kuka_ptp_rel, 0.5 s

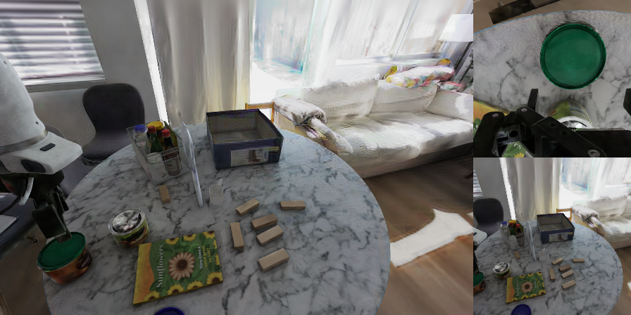R joints -2 -24 0 -168 2 142 14, 314 -9 131, -6 2 -100, 31 95 0, 88. Camera 296 -466 504, 67 47 -57, 57 -82 1

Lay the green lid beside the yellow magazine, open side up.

PTP_REL {A1 0.05, A2 6.92, A3 -0.20, A4 -0.78, A5 0.20, A6 7.69, A7 -0.42}
